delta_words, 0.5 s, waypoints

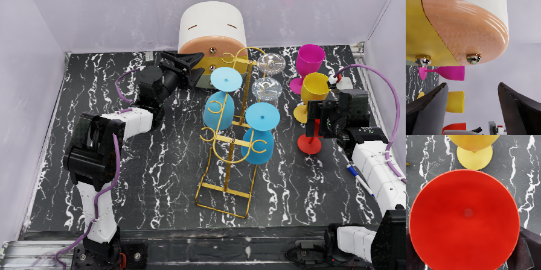R 319 816 510, -4 66 75, 100 2 3, 79. L -34 742 688, 52 3 85, 0 -100 3, 61. Camera 951, -3 86 51, 100 3 0

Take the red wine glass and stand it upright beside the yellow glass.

R right 5 down 6 away 3 tipaway 1 cw 2 tipright 2 close 41 L right 1 up 2 tipaway 0 open 1
